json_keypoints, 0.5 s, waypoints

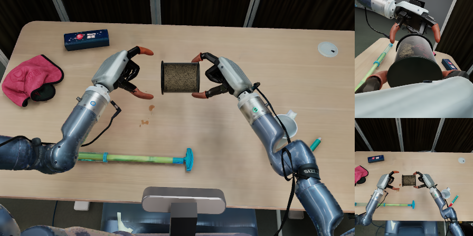R 459 -10 215, -2 98 -21, 96 7 26, 82, tips -7 80 134, -12 148 143, -20 84 86, -32 86 70, -46 89 58. L 446 110 237, 18 -90 -41, 96 8 26, 105, tips 4 66 138, 14 157 140, 21 81 89, 33 83 69, 50 84 62. Camera 0 9 853, 47 3 -88, 7 -100 0
{"right": {"points": [461.0, -127.9, 239.4, 409.9, -14.0, 201.7, 508.5, -6.9, 227.9], "thumb": [-7.3, 80.3, 134.0], "index": [-11.9, 147.9, 143.5], "middle": [-19.6, 84.1, 86.3], "ring": [-32.2, 85.9, 70.3], "little": [-46.5, 89.1, 58.1]}, "left": {"points": [424.6, 217.4, 285.6, 506.3, 114.6, 252.8, 385.9, 105.2, 220.6], "thumb": [3.9, 65.7, 138.5], "index": [14.2, 157.3, 139.5], "middle": [21.5, 81.2, 89.4], "ring": [33.1, 83.2, 69.4], "little": [50.1, 83.8, 62.4]}}

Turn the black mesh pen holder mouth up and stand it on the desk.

{"right": {"points": [460.8, -127.4, 239.4, 432.1, -11.9, 207.7, 485.7, -8.0, 222.0], "thumb": [-7.3, 80.1, 134.1], "index": [-11.9, 147.7, 143.5]}, "left": {"points": [431.3, 181.3, 269.2, 513.7, 79.0, 236.7, 393.5, 69.1, 203.8]}}
